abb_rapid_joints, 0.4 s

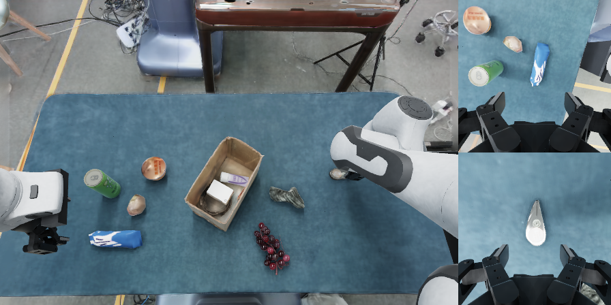R joints -15 21 1 -124 -1 144 36, 550 -388 96, 0 0 -100, -100 8 0, 68. L joints -17 -45 28 -154 21 111 27, 324 334 304, 0 1 -100, -97 -23 0, 77. Camera 245 -16 875, 39 0 -92, 3 -100 1
T_ROB_R: MoveAbsJ [-15.1,21.0,0.9,-123.5,-0.7,144.2,35.7], vmax, fine, tool0;
T_ROB_R: g_MoveTo 67.8;
T_ROB_L: MoveAbsJ [-17.3,-44.8,27.8,-153.6,21.5,111.1,27.2], vmax, fine, tool0;
T_ROB_L: g_MoveTo 77.1;

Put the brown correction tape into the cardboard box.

T_ROB_R: MoveAbsJ [-15.0,24.2,0.9,-124.0,-0.9,148.3,36.0], vmax, fine, tool0;
T_ROB_R: g_MoveTo 67.9;
T_ROB_L: g_MoveTo 77.2;
